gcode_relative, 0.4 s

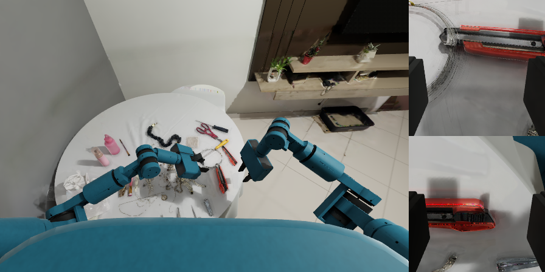R 430 -171 105, -7 23 -97, -97 -26 1, 45. L 474 5 106, 26 -66 -71, -93 -36 -1, 45. Base. Head 0 50. Camera 60 1 803, 64 0 -76, 1 -100 1

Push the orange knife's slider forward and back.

M2
